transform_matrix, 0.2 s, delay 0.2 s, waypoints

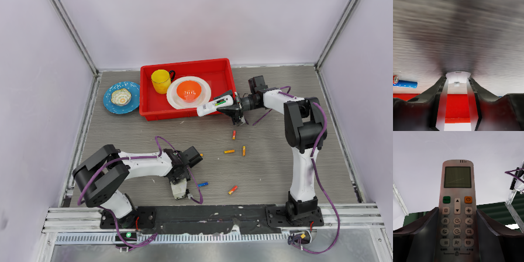R 388 -42 175, -17 98 -10, -99 -17 1, 47. L 223 136 10, 34 8 -94, -25 97 0, 27. Camera -176 18 947, 50 3 -86, -1 -100 -4
right matrix: 0.010 -0.986 -0.165 0.388 -0.097 -0.166 0.981 -0.042 -0.995 0.006 -0.097 0.175; gripper: 0.047
left matrix: -0.908 -0.248 0.339 0.223 -0.233 0.969 0.084 0.136 -0.349 -0.003 -0.937 0.010; gripper: 0.027

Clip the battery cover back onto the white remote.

right matrix: 0.017 -0.985 -0.173 0.388 -0.099 -0.174 0.980 -0.042 -0.995 0.000 -0.101 0.174; gripper: 0.036
left matrix: -0.909 -0.249 0.335 0.222 -0.235 0.969 0.083 0.136 -0.345 -0.003 -0.939 0.010; gripper: 0.031
